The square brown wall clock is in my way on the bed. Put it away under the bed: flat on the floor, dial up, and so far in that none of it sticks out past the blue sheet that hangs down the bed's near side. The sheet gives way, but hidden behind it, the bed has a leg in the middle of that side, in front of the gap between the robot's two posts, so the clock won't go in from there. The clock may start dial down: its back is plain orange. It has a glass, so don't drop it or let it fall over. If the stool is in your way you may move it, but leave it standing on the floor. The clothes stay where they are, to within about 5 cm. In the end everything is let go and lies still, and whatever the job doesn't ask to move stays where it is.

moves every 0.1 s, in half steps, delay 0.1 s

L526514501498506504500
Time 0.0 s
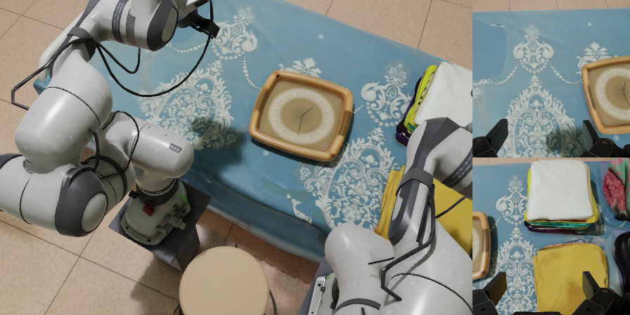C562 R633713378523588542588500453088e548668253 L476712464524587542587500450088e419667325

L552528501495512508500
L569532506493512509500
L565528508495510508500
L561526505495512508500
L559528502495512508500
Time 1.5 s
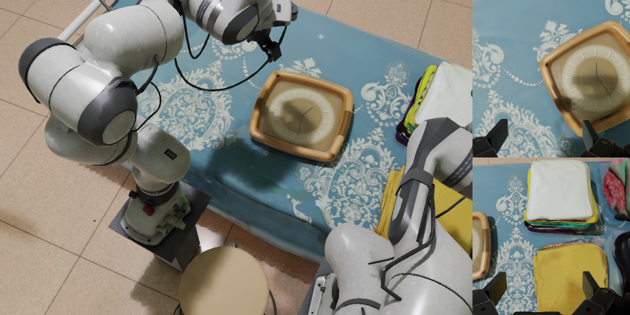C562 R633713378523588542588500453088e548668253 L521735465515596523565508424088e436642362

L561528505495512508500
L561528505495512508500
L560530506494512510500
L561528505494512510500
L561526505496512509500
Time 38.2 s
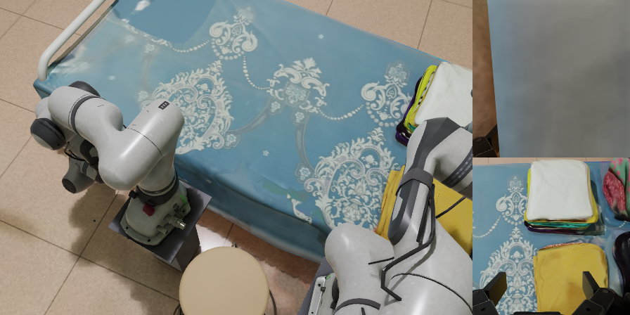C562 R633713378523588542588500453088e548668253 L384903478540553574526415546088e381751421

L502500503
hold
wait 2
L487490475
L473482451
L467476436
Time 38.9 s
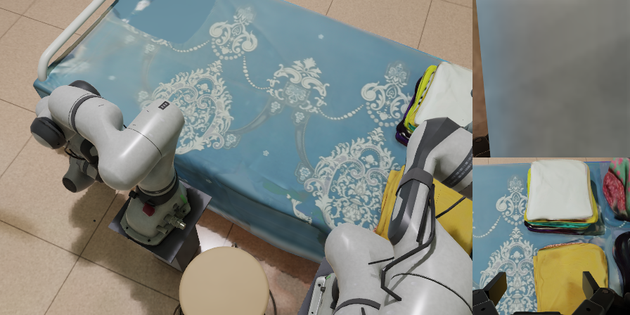C562 R633713378523588542588500453088e548668253 L383902476540554574526416547088e380750420

L466464432
L469456428
L464444424
L461440423
L464444424
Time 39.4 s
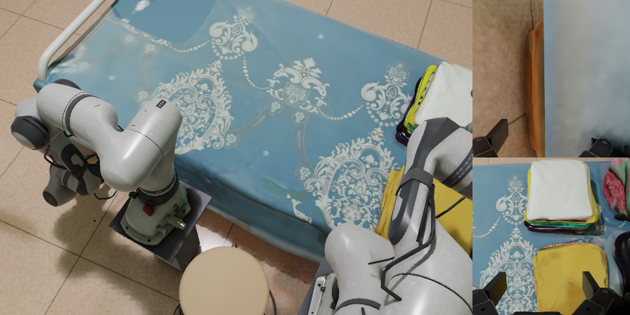C562 R633713378523588542588500453088e548668253 L373891458540553574526415547088e373739414

L467446424
L482468455
L498490485
L508508505
L504508502
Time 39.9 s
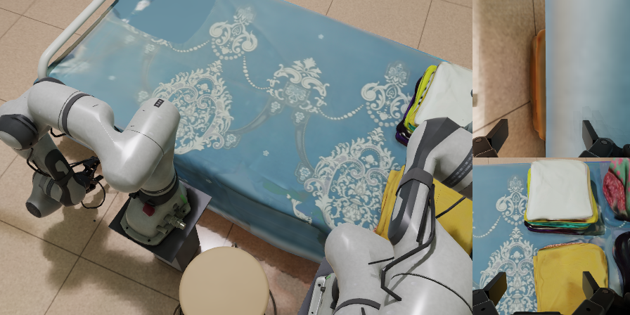C562 R633713378523588542588500453088e548668253 L368883447540553575526415546088e369731409

L496500498
L499498494
hold
hold
hold
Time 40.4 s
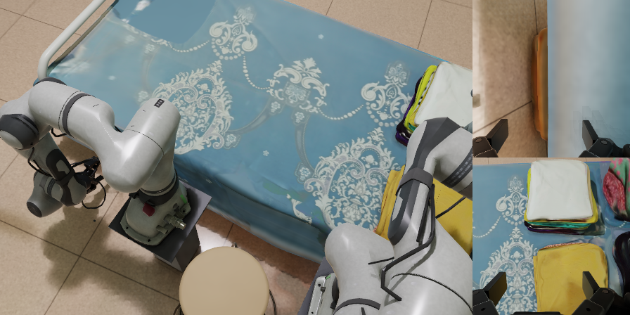C562 R633713378523588542588500453088e548668253 L368883447540553574526415546088e369732409

hold
hold
hold
hold
hold
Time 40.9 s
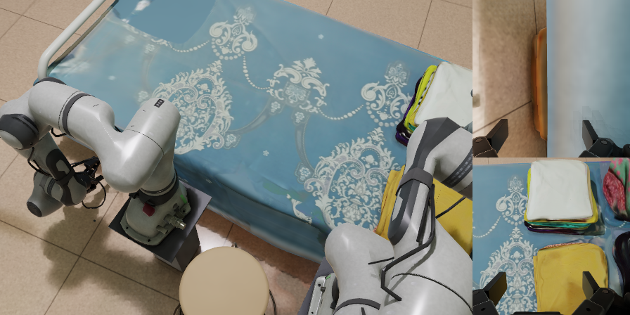C562 R633713378523588542588500453088e548668253 L368883447540553574526415546088e369731410

hold
hold
hold
hold
hold
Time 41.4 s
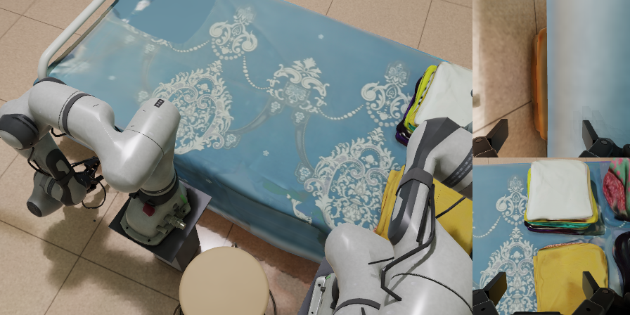C562 R633713378523588542588500453088e548668253 L368883447540553574526415546088e369731410

done
